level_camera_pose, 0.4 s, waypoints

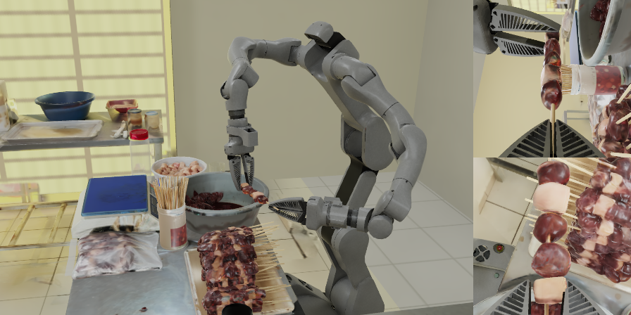R 25 676 1563, 9 98 -18, -86 -1 -50, 33. L 116 680 1410, -94 1 35, 1 100 0, 2. Camera 905, 0 34 94, 100 0 0
R506669641509598482414499450033 L529670602406501535501600500002

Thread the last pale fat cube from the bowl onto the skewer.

R507669641510598482414499449045 L529670602406501535501600500000
